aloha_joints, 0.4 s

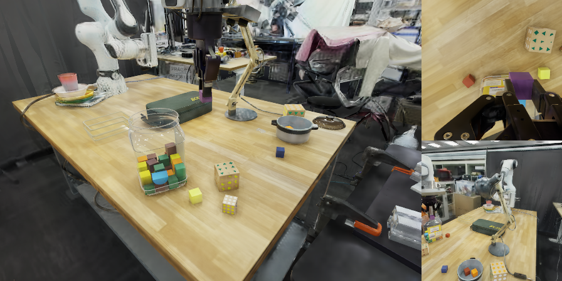R joints 11 9 9 -127 -1 138 -48, 517 183 243, 1 0 -100, -92 40 -1, 25. Camera 115 524 395, 65 -58 -49, -67 -74 -2
[0.186, 0.165, 0.153, -2.220, -0.022, 2.407, -0.835, 0.29]

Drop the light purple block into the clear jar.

[0.291, 0.357, 0.197, -1.799, -0.071, 2.154, -0.663, 0.00]
